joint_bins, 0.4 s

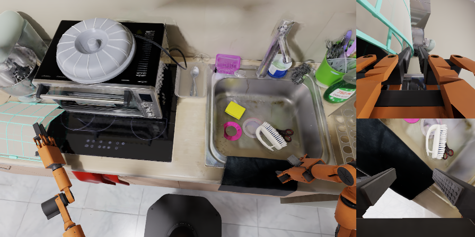R joints 124 -59 -92 -117 41 131 -20, 363 -395 200, 24 1 -97, 63 -76 15, 72. L joints -73 -114 55 -116 -154 9 66, 435 629 261, 78 61 11, -16 3 99, 16. Camera 176 -14 1037, 40 7 -91, 9 -100 -4

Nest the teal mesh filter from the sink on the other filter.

128 128 128 128 128 128 128 253 161 142 155 114 124 131 118 64
